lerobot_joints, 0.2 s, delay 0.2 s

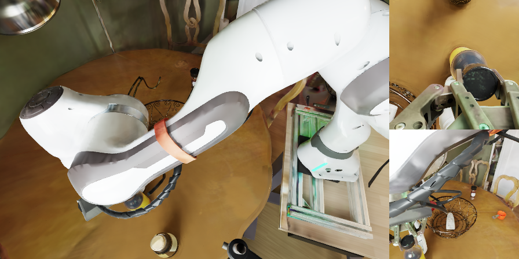R joints 37 36 -8 -81 14 113 60, 588 387 182, -14 10 -99, 59 80 0, 39. Camera 363 465 732, 16 -52 -84, -95 -30 0
{"j1.pos": 37.0, "j2.pos": 36.2, "j3.pos": -8.4, "j4.pos": -80.7, "j5.pos": 14.3, "j6.pos": 112.9, "j7.pos": 59.8, "grip.pos": 44}

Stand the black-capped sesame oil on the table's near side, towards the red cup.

{"j1.pos": 36.9, "j2.pos": 35.5, "j3.pos": -8.4, "j4.pos": -81.1, "j5.pos": 14.2, "j6.pos": 112.6, "j7.pos": 59.8, "grip.pos": 0}
